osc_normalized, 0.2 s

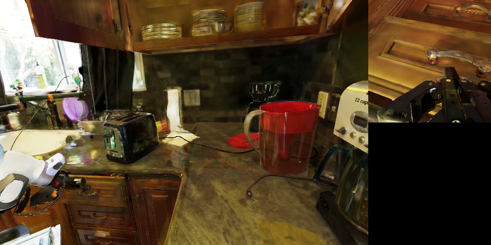R 200 447 110, 65 19 -74, -62 69 -37, 0. Camera 214 -393 606, 51 81 -29, 83 -55 -6

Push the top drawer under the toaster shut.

[0.021, 0.025, 0.000, 0.000, 0.005, -0.005, 0.99]
